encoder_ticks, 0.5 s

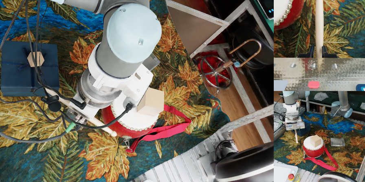R joints -25 -68 77 -99 -90 -62, 629 -166 129, 1 0 -100, 61 -80 1, 15. Camera 800 -370 761, -25 51 -83, 38 84 40
1766,1274,2929,917,1026,1345,15

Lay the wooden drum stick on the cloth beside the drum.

1752,1328,2892,903,1026,1270,0
